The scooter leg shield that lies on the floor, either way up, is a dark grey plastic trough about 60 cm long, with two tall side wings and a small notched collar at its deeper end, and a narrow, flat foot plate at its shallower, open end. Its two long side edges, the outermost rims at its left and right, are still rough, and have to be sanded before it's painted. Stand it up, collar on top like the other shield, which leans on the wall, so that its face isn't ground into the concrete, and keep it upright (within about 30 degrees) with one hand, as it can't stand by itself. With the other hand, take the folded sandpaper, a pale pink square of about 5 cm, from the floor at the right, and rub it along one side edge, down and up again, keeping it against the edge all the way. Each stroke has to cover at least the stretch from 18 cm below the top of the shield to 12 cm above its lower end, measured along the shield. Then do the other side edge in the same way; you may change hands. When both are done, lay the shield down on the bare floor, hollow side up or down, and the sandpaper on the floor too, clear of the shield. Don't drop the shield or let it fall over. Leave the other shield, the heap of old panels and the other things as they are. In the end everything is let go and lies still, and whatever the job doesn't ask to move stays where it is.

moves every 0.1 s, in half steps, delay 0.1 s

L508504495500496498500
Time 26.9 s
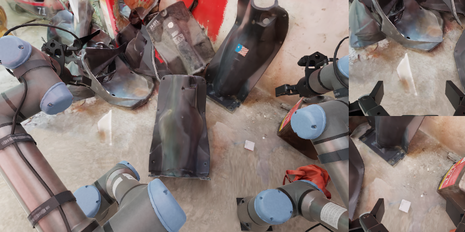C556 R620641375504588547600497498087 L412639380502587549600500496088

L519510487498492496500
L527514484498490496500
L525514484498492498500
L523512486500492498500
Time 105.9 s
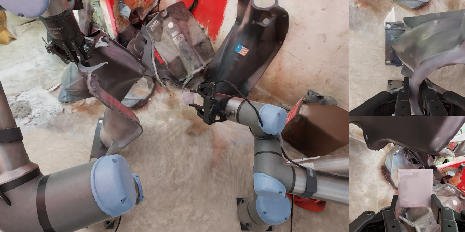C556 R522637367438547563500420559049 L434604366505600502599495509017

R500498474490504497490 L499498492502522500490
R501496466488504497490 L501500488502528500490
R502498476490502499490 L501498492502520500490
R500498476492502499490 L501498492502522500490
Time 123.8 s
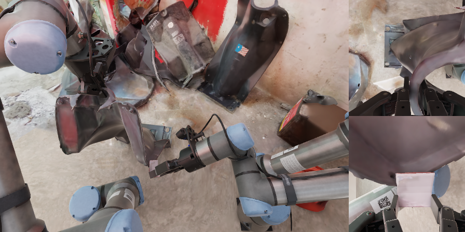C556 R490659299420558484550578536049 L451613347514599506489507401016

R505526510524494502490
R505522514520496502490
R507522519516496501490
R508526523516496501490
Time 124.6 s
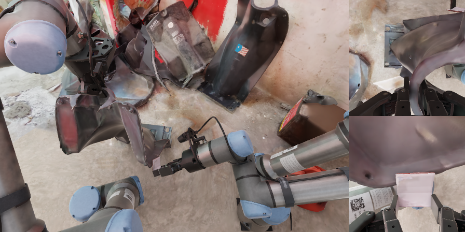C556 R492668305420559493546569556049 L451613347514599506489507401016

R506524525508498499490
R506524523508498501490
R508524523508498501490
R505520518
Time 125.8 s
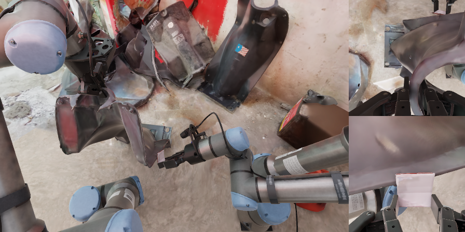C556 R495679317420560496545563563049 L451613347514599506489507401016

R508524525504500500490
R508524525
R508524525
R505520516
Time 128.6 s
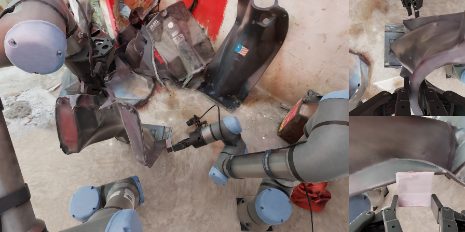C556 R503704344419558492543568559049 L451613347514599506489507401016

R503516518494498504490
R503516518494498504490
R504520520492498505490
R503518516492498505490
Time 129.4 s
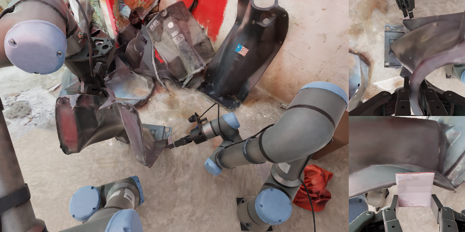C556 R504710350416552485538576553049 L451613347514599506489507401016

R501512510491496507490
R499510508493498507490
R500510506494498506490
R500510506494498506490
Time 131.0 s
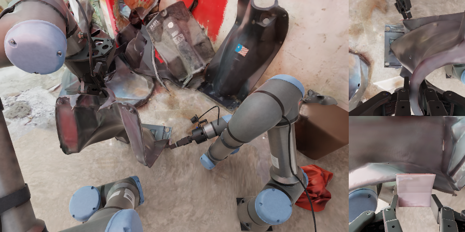C556 R504715351410534473518586547049 L451613347514599506489507401016

R498504498497496510490
R498504496499496508490
R498504496499496508490
R498504496497494508490
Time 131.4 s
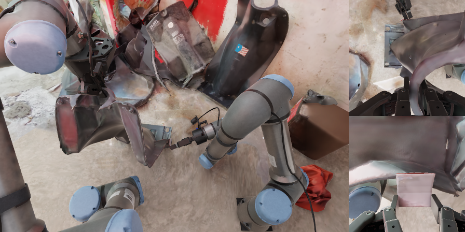C556 R504715350409528470512588546049 L451613347514599506489507401016

R498504498497496508490
hold
hold
hold
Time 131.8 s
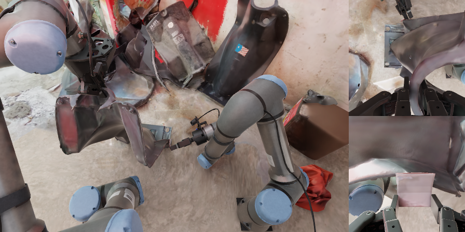C556 R504716349408524468507589546049 L451613347514599506489507401016

hold
hold
hold
R500488500508500499490
R498476498514498497490
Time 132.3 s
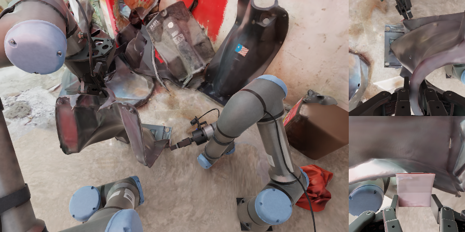C556 R504716350408524468507588546049 L451613347514599506489507401016

R496466496520498496490
R496472496516498497490
R496474494518498497490
R497472492520498498490
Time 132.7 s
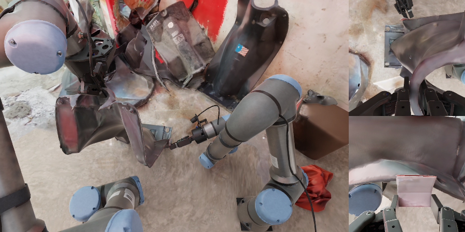C556 R503711349409530470509583555049 L451613347514599506489507401016

R495468488524498496490
R499478492516498497490
R497482488512498497490
R497482482510498499490
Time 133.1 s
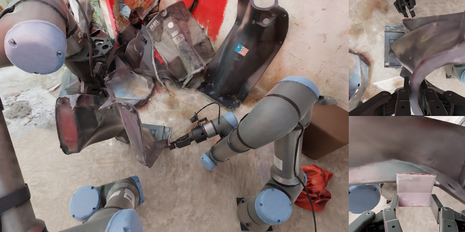C556 R502706348410535473510576565049 L451613347514599506489507401016

R494476475514498499490
R496476476514496499490
R496480480512496499490
R496478478508498499490
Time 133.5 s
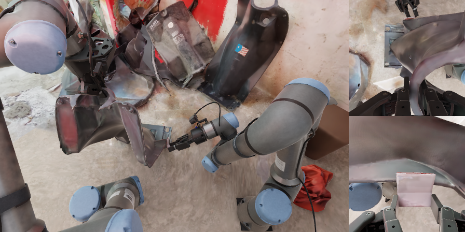C556 R501703344411538474509570571049 L451613347514599506489507401016

R494480475
R494476473502500500490
R494478473
R496478476502498502490
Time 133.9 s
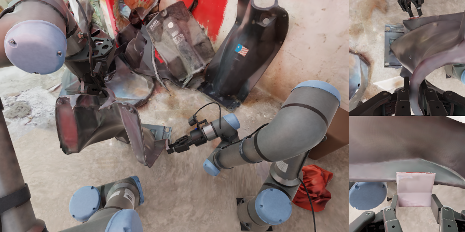C556 R500699340411539475509568573049 L451613347514599506489507401016

R497486482
R497486484
R496482480
R494476473
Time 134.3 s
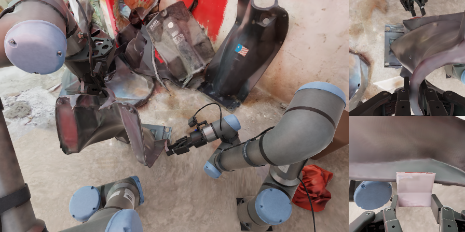C556 R499696336411538474508568573049 L451613347514599506489507401016

R496478474
R496480476
R497486484
R495486484
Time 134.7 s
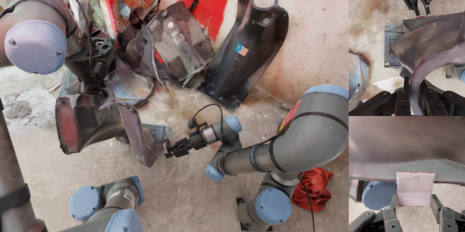C556 R498692332411538474508568573049 L451613347514599506489507401016

R496484480
R494478473
R496478474500498500490
R496478476
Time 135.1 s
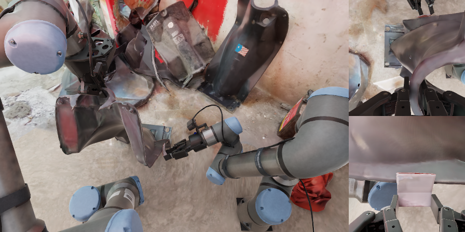C556 R497689329411538474508568573049 L451613347514599506489507401016

R497486484
R497486484
R495486482
R494478473
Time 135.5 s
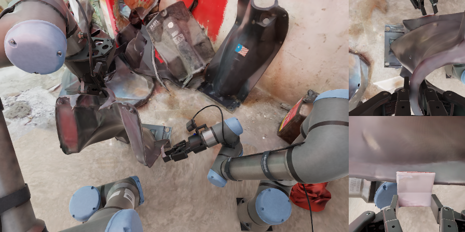C556 R497686325411538473507568573049 L451613347514599506489507401016

R494478473
R496478474
R497486484
R497486484
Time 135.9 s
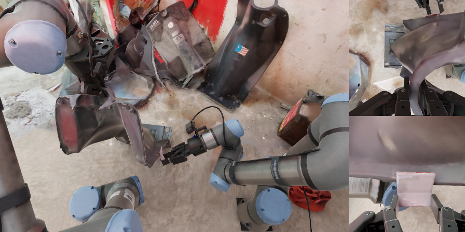C556 R495682321411538473507568573049 L451613347514599506489507401016

R495486482
R494478473
R494480475
R496478476
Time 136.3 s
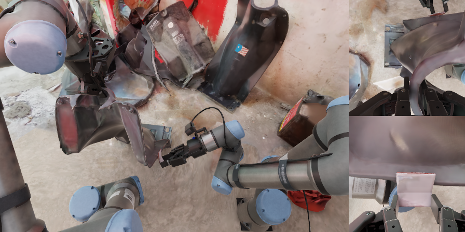C556 R494679317411538473507568573049 L451613347514599506489507401016

R497486484
R497486484498500502490
R495484482
R494478475494500504490
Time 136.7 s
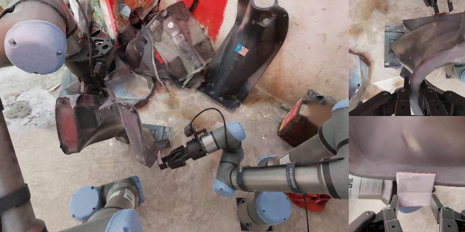C556 R493676314411537473507568573049 L451613347514599506489507401016

R496476476494500502490
R496478478492500501490
R497484484
R495484486496500502490
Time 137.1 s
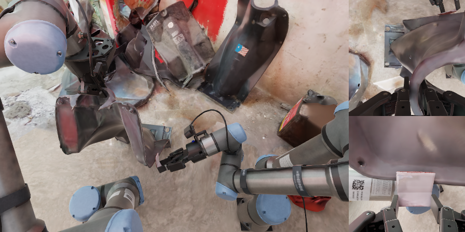C556 R493672310411535472506571570049 L451613347514599506489507401016

R495482484494500504490
R494474477492500503490
R494474475492500503490
R494474475492500503490
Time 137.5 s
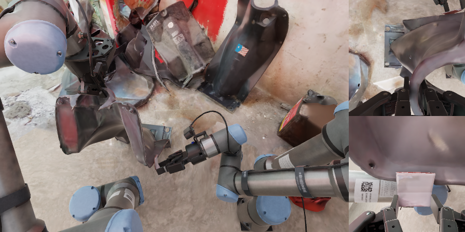C556 R492669307410533470505574567049 L451613347514599506489507401016

R495484484
R497482486494500502490
R495480486492500503490
R494474477490500503490
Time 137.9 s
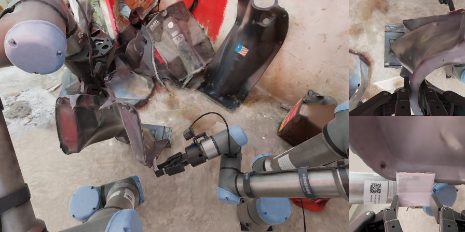C556 R491666304410530469504577564049 L451613347514599506489507401016

R494474477490500505490
R495478482492498503490
R495474486484500505490
R495472486475500506490
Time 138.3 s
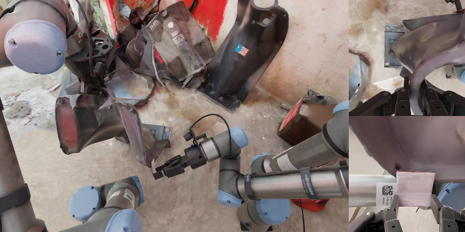C556 R490661300409526467502581559049 L451613347514599506489507401016

R495476488477502506490
R495476488477500506490
R495474488477502506490
R495476488477502506490
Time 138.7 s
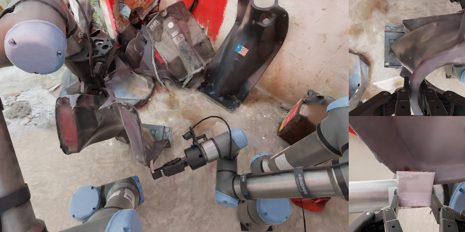C556 R489657298408518465499588547049 L451613347514599506489507401016

R495476488477502506490
R497476490475500506490
R497476490477500506490
R496474494480502504490
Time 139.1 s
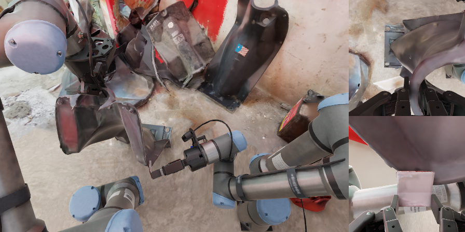C556 R488652296407508463495594533049 L451613347514599506489507401016

R494472496482502505490
R494466500478502504490
R496474500484500503490
R496476500484502503490
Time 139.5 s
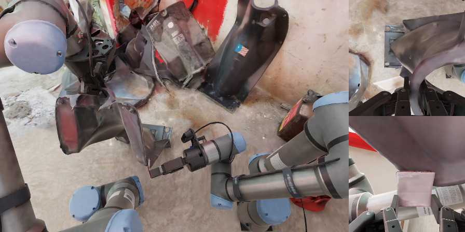C556 R487647295407501464493597521049 L451613347514599506489507401016

R496474500484502503490
R494464498480502504490
R496474500484502503490
R498484498492500501490
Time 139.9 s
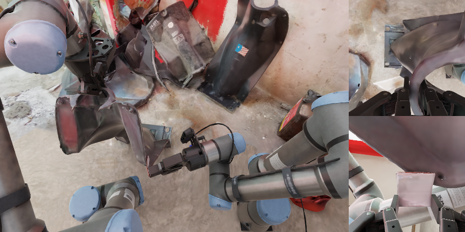C556 R486642295406496465492599511049 L451613347514599506489507401016

R500496500
hold
hold
hold
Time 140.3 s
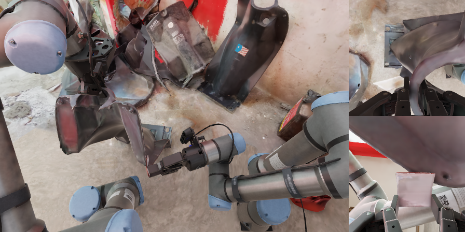C556 R486641295406495465491599509049 L451613347514599506489507401016

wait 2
R512502501 L500498500
R524502500 L500494500
R534502501 L500492500
R526502500 L500492502
R526504500 L500488502
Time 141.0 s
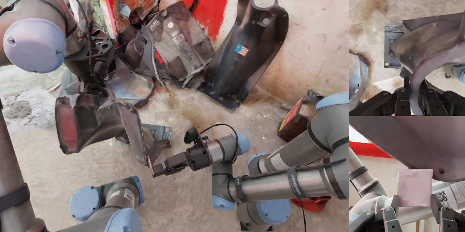C556 R490641295406495465491599509049 L451613347514599506489507401016

R528504498 L500482502
R536502499 L500478500
R526502500 L500484500
R526500498 L500488498500496500490
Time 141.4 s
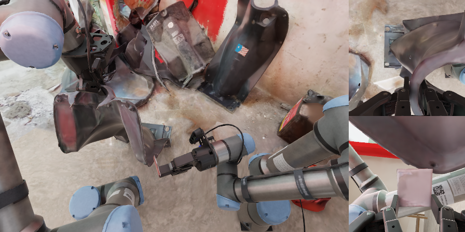C556 R495641295406495465491599509049 L451610347514599506489507401016

R526500496 L498492496500490500490
R535498495 L499492492500486500490
R535500495 L499492492502486500490
R535500495 L501492490502486500490
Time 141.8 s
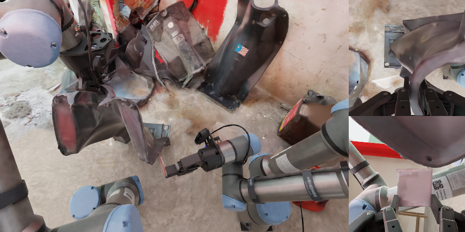C556 R500641294406495465491599509049 L451609346514599506495507400016

R535500495 L501492492502486502490
R529498494 L500494494502486502490
R528504500500502496490 L500494494502488502490
R528510506500500494490 L501492492502486500490
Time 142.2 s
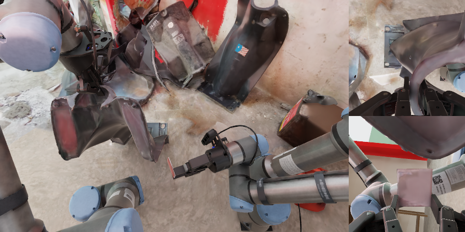C556 R505641294406495465491599509049 L451608345513599508503507400016

R531514513503500492490 L501492490500486500490
R531516513503500492490 L501492490500484500490
R529514510503500492490 L501490490502486502490
R529516510503500492490 L501490492502486502490
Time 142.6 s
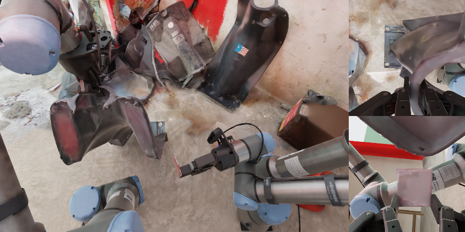C556 R511643295406499465496599510049 L451607343512599509512507401016

R521510508502500494490 L500492494502490502490
R521512510502500494490 L500494494502488500490
R519516512503500492490 L501494492502488500490
R523522518503500490490 L501494492502486500490
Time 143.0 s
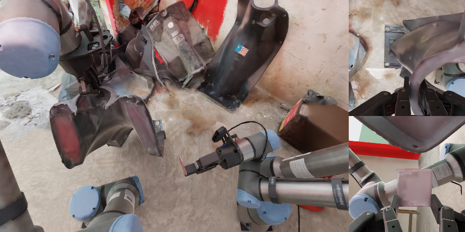C556 R515645297406504465500599512049 L451606342511599510520508402016

R523520516503500490490 L500494494502486502490
R523520518503500490490 L500492494502486502490
R523518518505500490490 L502492494502486502490
R519516516505500492490 L502494494502488500490
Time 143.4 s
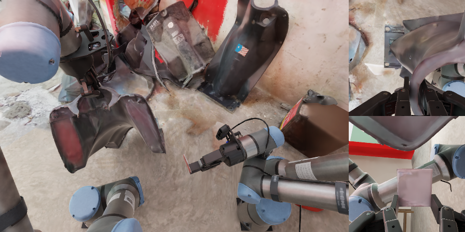C556 R519649300407510466506599513049 L451606340509599511528508404016

R517514515503500492490 L503494492502488500490
R517516515503500492490 L500492494502488500490
R518518520503500490490 L500494494502486502490
R521520518505500490490 L500492494502486502490
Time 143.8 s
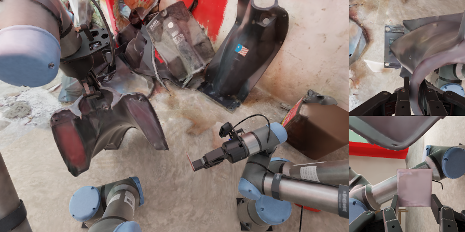C556 R522652303407516466511598516049 L452605339508599512535509407016

R521520518503500490490 L502494494502486502490
R521520518505500490490 L500494494502486500490
R519516518503500492490 L501494492502488502490
R519516518505500492490 L500494494504488502490
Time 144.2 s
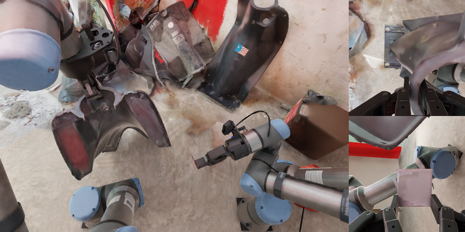C556 R526656307409523466517597518049 L452604338506599513543509410016

R519518518503500490490 L502494496502488502490
R519520518505500490490 L502494496504488502490
R519518518503500490490 L502496496502488502490
R519518518505500490490 L502496496504486502490
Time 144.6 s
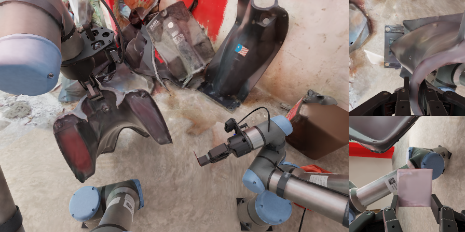C556 R529659310410529467523595520049 L452604337504599515550511414016

R520518520503500490490 L502496496502486502490
R519518518505500492490 L502496496502488502490
R519518518503500492490 L500496496502488502490
R519516516505500490490 L502494498504488502490
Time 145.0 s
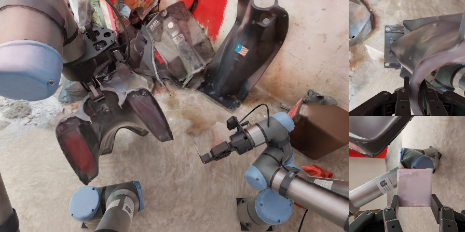C556 R532663313412535468529593522049 L452604336502599516557512418016

R521518518503500490490 L502494498504486502490
R519518518505500490490 L502496496502488502490
R518520520503500490490 L502498496502486502490
R518518520505500490490 L502498498502486502490
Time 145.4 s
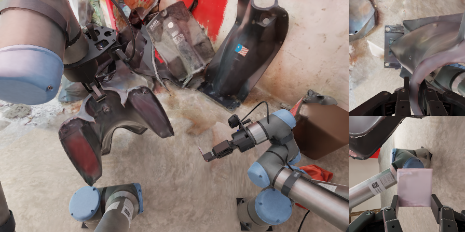C556 R536666316414541469534591524049 L453603335499599517563514423016

R519518518503500492490 L502498498504488502490
R519518518505500492490 L502498500504488502490
R519518518503500490490 L502498500504488502490
R520520520505500490490 L504498500502486502490
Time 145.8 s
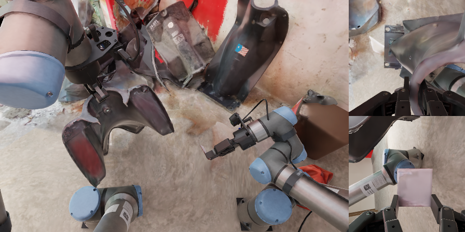C556 R539670320417546469539588526049 L453603335497598518569515429016

R520520520505500490490 L502500500502488502490
R520520520505500490490 L504500502502488504490
R518520520503500488490 L502498502504488504490
R517518517503500490490 L502498500504488504490
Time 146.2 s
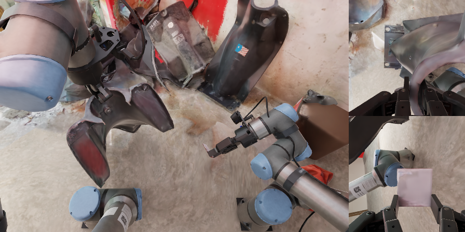C556 R543673323420552471545585528049 L454603335493598518574517435016

R517518517503500490490 L502498502504488502490
R519518518503500492490 L504500502504488504490
R520520520503500490490 L504502504504488504490
R520522520503500490490 L504502504504488504490
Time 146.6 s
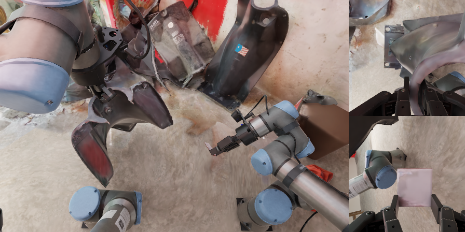C556 R546677326423557472550582530049 L454604335490598519578520441016

R520520520505500488490 L504502504504486504490
R520522520505500490490 L504502504504486504490
R519518518505500490490 L504502504504488504490
R517520517503500492490 L504504506502490504490
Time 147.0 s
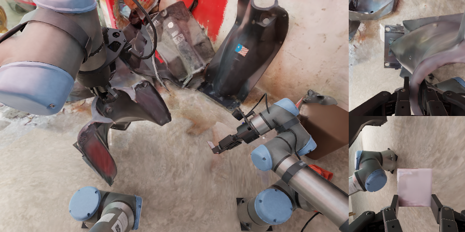C556 R550680330427563473555577532049 L455604335485597520582523448016

R519518518503500490490 L505504508502490506490
R520520520503500490490 L505506510504488506490
R520520520503500488490 L505506508504488506490
R518520520503500490490 L503506508504488506490
